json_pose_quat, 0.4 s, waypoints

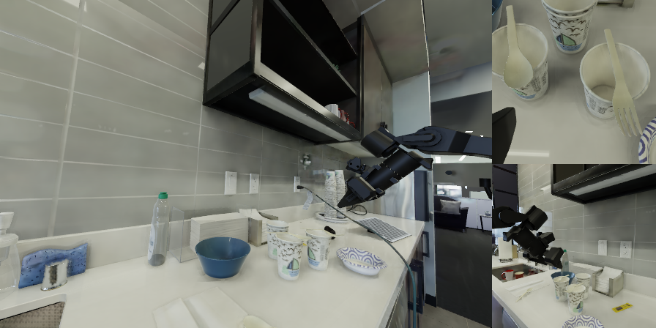R 405 -15 233, 72 3 -69, 4 -100 0, 86. Camera 225 553 294, 75 -66 8, -66 -75 6
{"arm": {"position": [0.405, -0.015, 0.233], "rotation": [0.007, -0.920, -0.017, -0.391], "gripper": 0.086}}

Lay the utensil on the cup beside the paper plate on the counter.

{"arm": {"position": [0.473, -0.058, 0.162], "rotation": [0.021, -0.928, -0.051, -0.369]}}
